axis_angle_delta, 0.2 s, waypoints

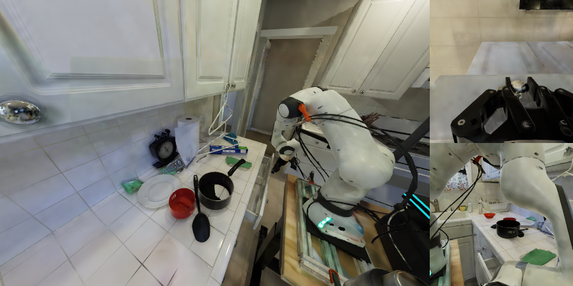R 214 -401 -136, 21 0 -98, -1 100 -1, 32. Camera 321 561 584, 39 -76 -51, -87 -49 7

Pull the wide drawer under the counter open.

position: -5.2 0.1 0.0; rotation: 0.02 1.00 0.00 5.8; gripper: 0.0
